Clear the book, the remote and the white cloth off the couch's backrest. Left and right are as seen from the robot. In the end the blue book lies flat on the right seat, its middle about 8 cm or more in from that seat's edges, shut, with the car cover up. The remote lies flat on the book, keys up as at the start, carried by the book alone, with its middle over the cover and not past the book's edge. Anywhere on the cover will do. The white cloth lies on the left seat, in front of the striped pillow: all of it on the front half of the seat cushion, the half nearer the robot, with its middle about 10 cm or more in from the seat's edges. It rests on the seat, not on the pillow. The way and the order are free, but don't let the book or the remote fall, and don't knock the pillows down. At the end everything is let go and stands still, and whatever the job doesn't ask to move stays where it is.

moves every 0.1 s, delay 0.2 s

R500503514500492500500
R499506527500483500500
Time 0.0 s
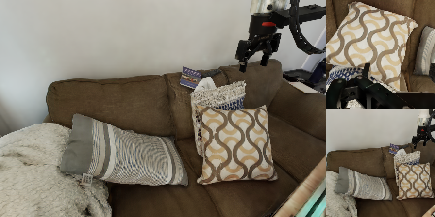C534 R582548378517599501407516466087e661458301

R499509540501476500500
R499511549501473500500
R498511553501472500500
R497510554501472499500
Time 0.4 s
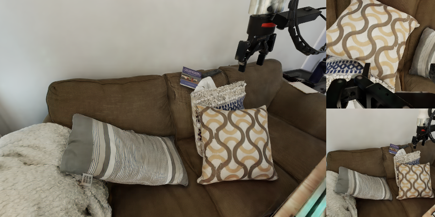C534 R583550384516599504414516452087e660458303

R496508554502472499500
R495508554502471499500
R495508553502471500500
R495507553502471500500
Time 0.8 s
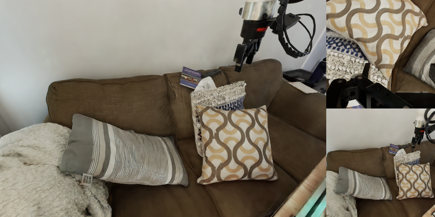C534 R583554399513599510433516428087e657459310

R496507554502471499500
R496507554502471499500
R495507554502471499500
R495508555502471499500
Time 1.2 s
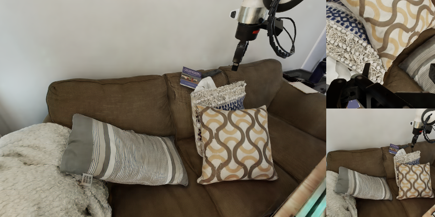C534 R582557412509599514456516412087e654459317

R495508555502471499500
R495508555502471499500
R495508555502472499500
R495508555502472499500
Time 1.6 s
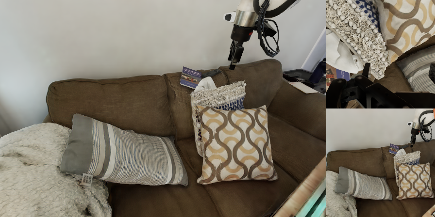C534 R582559424504599516480517403087e652461324

R494508554502472500500
R494509554502471500500
R493509553501471501500
R492509553500472501500
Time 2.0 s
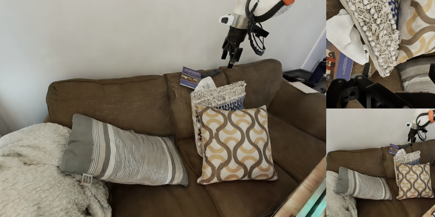C534 R582563439500598519512519403087e649464334

R491508553500472502500
R489508553500472503500
R488508550500474503500
R488507544500477503500
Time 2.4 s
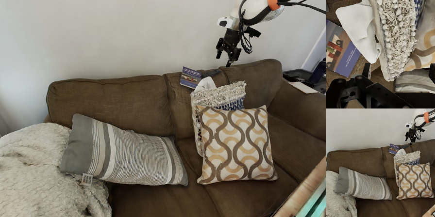C534 R583565451497598519537519409087e647468342

R487505538500480503500
R487502526499486503500
R488501521499489503500
R490500518498490503500
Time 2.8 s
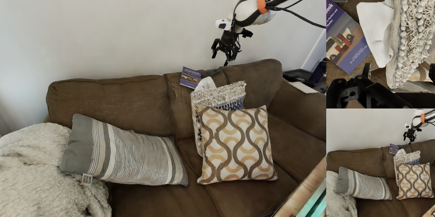C534 R582568463493598519556519420087e645473350

R491499516498490503500
R492499514498491503500
R493499513498492503500
R493499512498492503500
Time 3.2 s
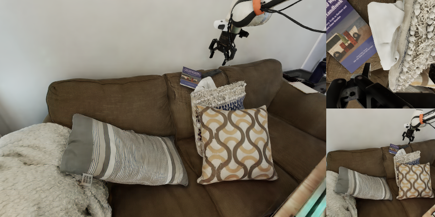C534 R581569468491598519564520425087e645476354

R493499512497493503500
R493499511497493502500
R493499508497495502500
R493498506498496503500
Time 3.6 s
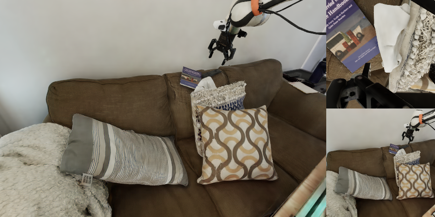C534 R581570471489598518568520430087e645478357

R493498503498498503500
R494497502498498503500
R494497502498498503500
R494497502498498503500
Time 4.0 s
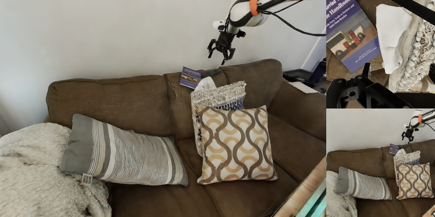C534 R581570472489598518570520431087e645479358

R495497502498499502500
R497499502
R498500501
hold
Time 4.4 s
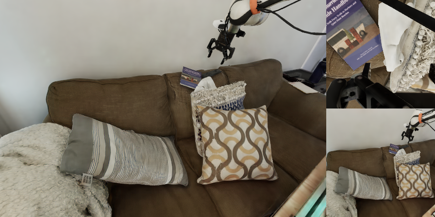C534 R580569472487598516570521432087e645479359

hold
hold
hold
hold
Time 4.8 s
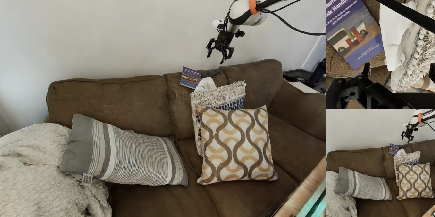C534 R580570473486598515570521432087e645481360

R500514501
R499529503500499500500
R498538504
R497547507
R497550509502498500500
R497547509503498500500
R498546510503498499500
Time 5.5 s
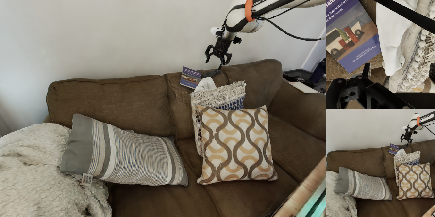C534 R579580473486598513571519432087e644484363

R498544511503498499500
R499535511504499499500
R499531512504499498500
R499527512504499498500
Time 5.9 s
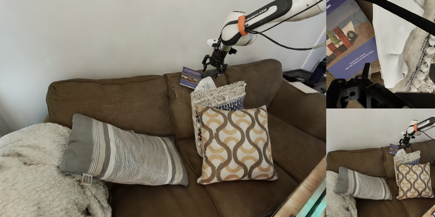C534 R578594474485598511571519433087e642489368

R499524512505499498500
R499517512505499497500
R500515511505498497500
R500513510505498497500
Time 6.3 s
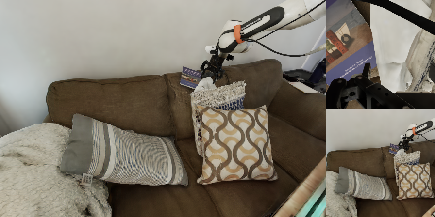C534 R577602475484598511571519432087e641494371

R499512510505499497500
R499512509505499497500
R499512509505499497500
R499511509505499497500
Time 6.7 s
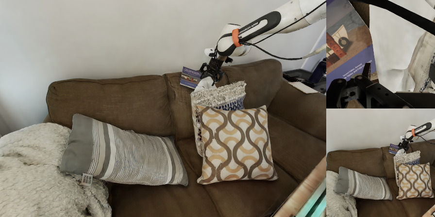C534 R577606476484598511571519432087e641496373

R499511509505499497500
R499509509505499497500
R500506508505499497500
R500504508505499497500
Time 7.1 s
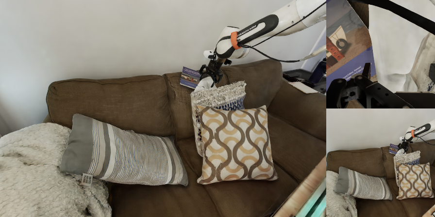C534 R576609476483598511571520432087e641498374

R501502507505499496500
R501502507505499496500
R501502507505499496500
R501502505504500497500
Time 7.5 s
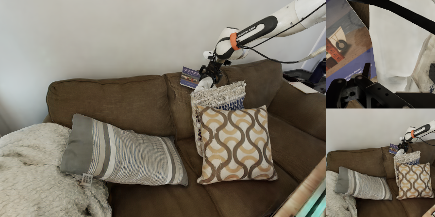C534 R576610477484598511571520433087e640499374

R501502504503501498500
R501501502
hold
hold
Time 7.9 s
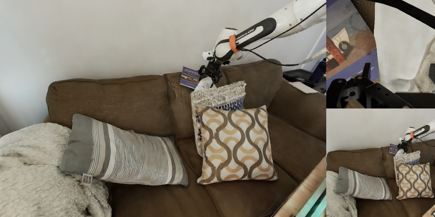C534 R576610478486598515573520435087e639499374

hold
hold
R501499499500500500460
R500499499500500500460
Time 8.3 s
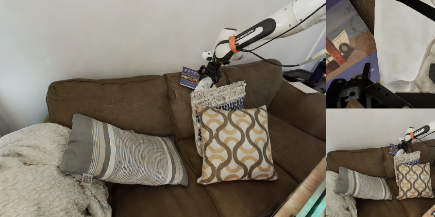C534 R576610478486598515572520434087e639500374

R500499499500500500460
R500499499500500500460
R500499498499500500460
R500499498499500500460
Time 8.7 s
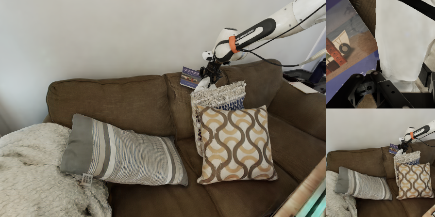C534 R576610479486598515572520434051e639500374

R500499498499500500460
R500499498499500500460
R500499498499500500460
R500499498
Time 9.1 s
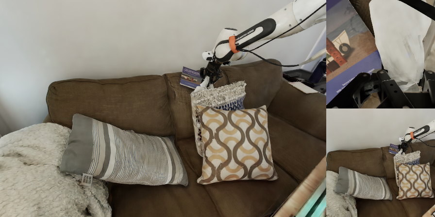C534 R576610479486598515572520434042e639500374

R500500498
R501500498
R501500498
R501481498
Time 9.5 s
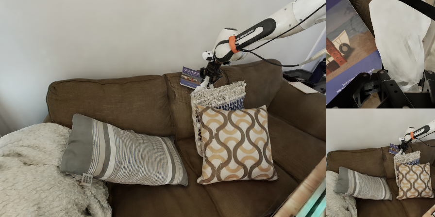C534 R576610478487598515572520434042e639499374

R501462497
R501445496
R502433494
R500431489500496501490
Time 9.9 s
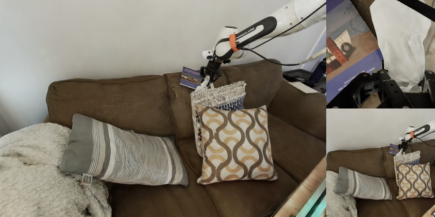C534 R576606479487598515572520434041e639498373

R498434484500492501490
R494440476499486501490
R492446470499481501490
R494464475499484501490
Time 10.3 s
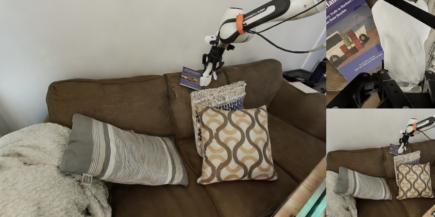C534 R575586477487598516574520436041e642490368

R498481481499489502490
R501495487498494502490
R502502491498496502490
R502502493498496502490
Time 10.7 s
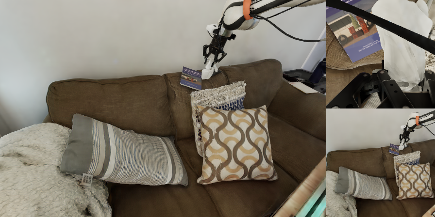C534 R573574473486598515581520445041e643484364

R500500494499496502490
R499498494499497503490
R499497496499498502490
R500497497
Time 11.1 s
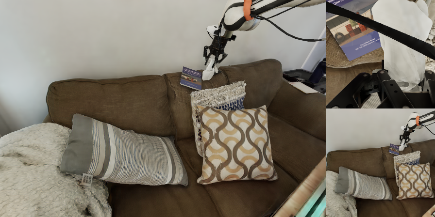C534 R573576472485598513582519447041e644484363

R500497499
hold
hold
hold
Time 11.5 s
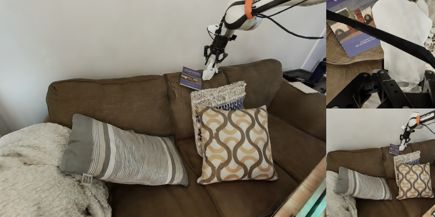C534 R573575471484598512583520448041e645483363

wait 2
R491502488501494500490
R484503476501488500490
R480504469501485500490
R478503463501483500490
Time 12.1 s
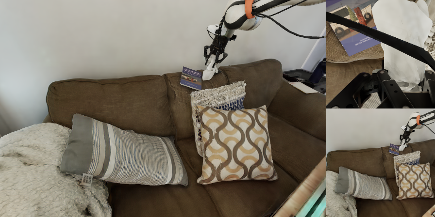C534 R572575469484598511584520450041e645483362

R478502461501482500490
R481501464501483500490
R481501464501483500490
R481502463502482500490
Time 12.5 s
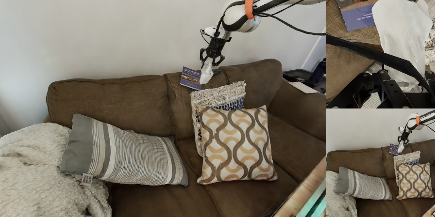C534 R565577458482598508592520466041e644480359

R482502466502483500490
R481502465502482500490
R480502464502482500490
R481501467502483500490
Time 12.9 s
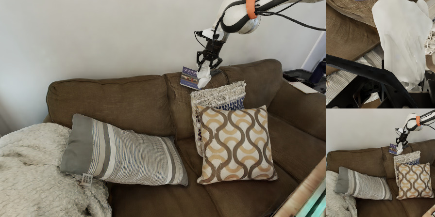C534 R558578446481598505597519484041e644477356

R480502466502483500490
R480502465502482500490
R481502468502483500490
R481503467503482500490
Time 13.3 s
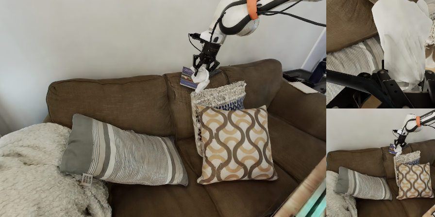C534 R550579433481598501598519505041e643475353

R480505466504481499490
R482505469504483499490
R481507469505483498490
R481508469506482498490
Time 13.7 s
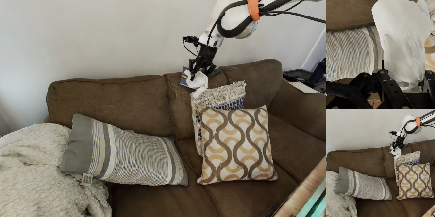C534 R545581423480598498596520521041e642475352

R483508473507483498490
R483510472509482497490
R484512471510481497490e497501499
R485511474510482497490e498502501
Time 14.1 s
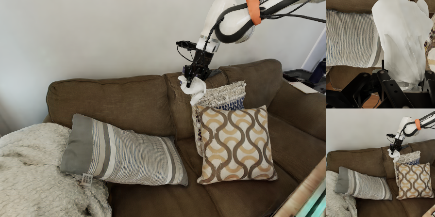C534 R538585410481598496590518540041e640474350

R484514473510482497490
R483517474510482498490
R483517479509484498490
R481520476509483498490
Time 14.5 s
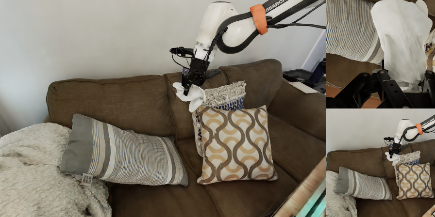C534 R534588399485599501581512558041e639474348

R479523474510482498490
R479522478510483499490e488511510
R478526477510483499490e486513511
R478529476510484499490
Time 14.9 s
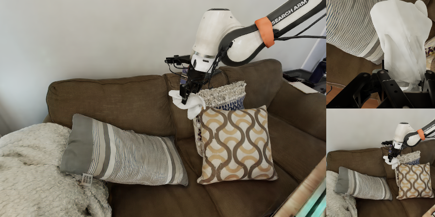C534 R531594389488599507569504572041e637474347

R478528478509487500490
R477530475510487500490
R477532475512486500490
R479529479511488500490
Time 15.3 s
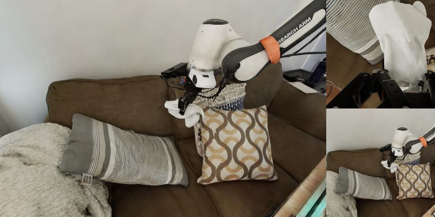C534 R528601381489599513555495583041e633476348

R479532478512488500490
R479533477513487500490
R481531481512488500490
R481534477512487500490
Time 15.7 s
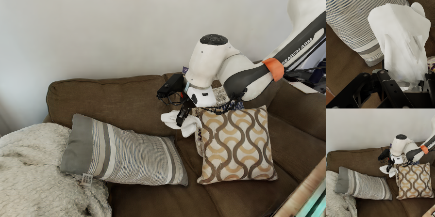C534 R525608373489597521544486589041e628478346

R480535477513486500490
R481533480512488501490
R480535477512487501490
R478536476512486501490
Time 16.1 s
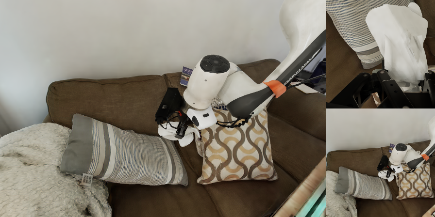C534 R523616365487594531529474592041e621481344

R478533480512488501490
R477534479513487501490
R475536479514487500490
R476533483513488501490
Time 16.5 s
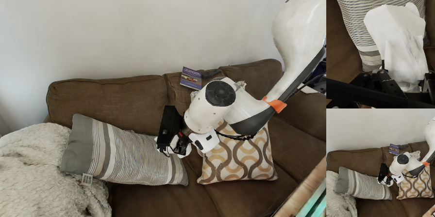C534 R521625356484591538515465592041e614485341

R475535480514487501490
R474537479515486501490
R475534482514488501490
R474536479514487501490
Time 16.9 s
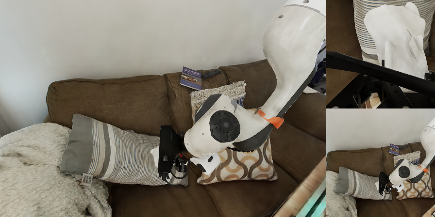C534 R519633348480587545500454589041e607490337

R473537478515486502490
R474534481513487502490
R474537478514486502490
R473538477514485502490
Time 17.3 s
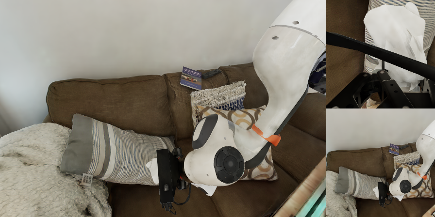C534 R516641340475582552486444582041e600497333

R474535479513486503490
R475539478513487503490
R475542479513487503490
R474545479513486503490
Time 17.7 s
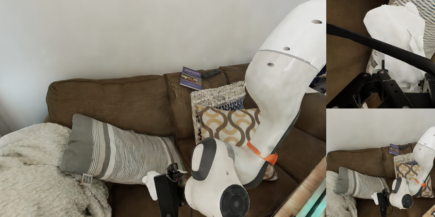C534 R513651331469576557472436571041e593506326

R474551481512487504490
R475554485511488504490
R477546491509491504490
R479546497506494504490
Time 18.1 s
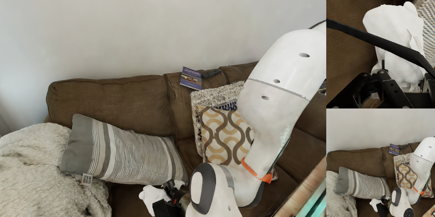C534 R511661325464572559464430562041e588515321

R480543501505496505490
R480541503504496505490
R482531503504497505490
R484529502503497505490
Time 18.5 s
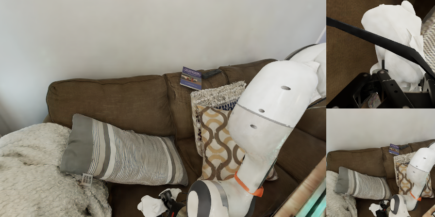C534 R509673323462570561461428558041e585526318

R484525501503497505490
R485523501503497505490
R485522501503496505490
R486521500503496505490
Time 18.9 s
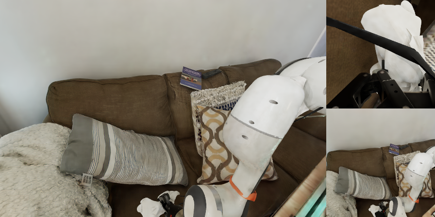C534 R509679324462570561461428558041e584533318

R487520500503496505490
R487519500503497505490
R487518500503497505490
R487517500503497505490
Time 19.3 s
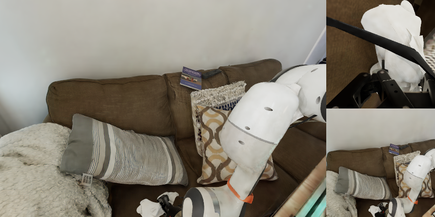C534 R508683324462569561461428557041e583536318

R488515500503496505490
R488512499503496505490
R489510499503496505490
R489509499503496505490
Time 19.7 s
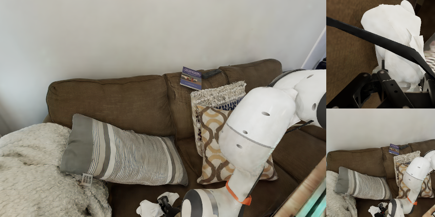C534 R508685325462569561461428557041e583539318

R489508499503497505490
R489508500503497505490
R491508499502498504490
R494507499501499503490
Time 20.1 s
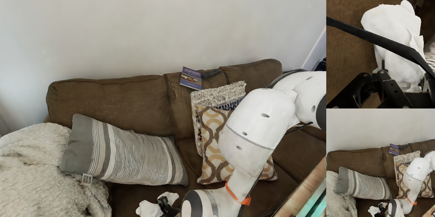C534 R507686325460568561461427556041e583540317

R497504500
hold
R500499502
R500498501
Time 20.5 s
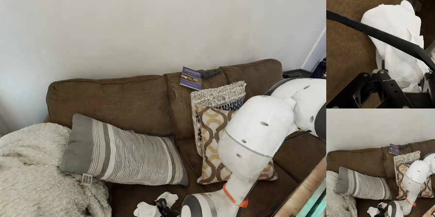C534 R505688324457566561462425554041e583543316

R501498501
R501498501
R501498501
R501498501
R501498501
R501498501
R501498500
R501498500
R501498500
R501498499
R501498499
R501498499
R502498499
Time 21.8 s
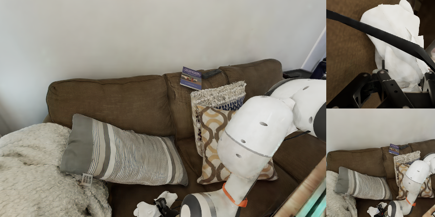C534 R504688325457566562463425554041e583543316

R502499498
R502499498
R502499498500499499540
R502499498500499500540
R502500499500500500540
R501500499500500500539
R500500500500500500527
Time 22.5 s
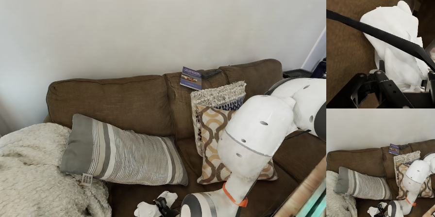C534 R505688324457566562462425554060e583543316

R500500500500500500515
hold
hold
hold
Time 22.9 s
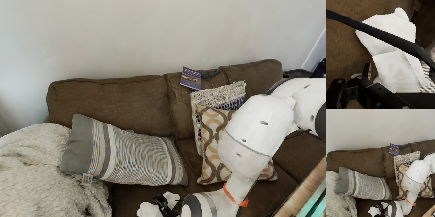C534 R505688324457566562462425554087e583542316

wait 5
R509483487
R519466473
R521444470
R521427474
R519416484
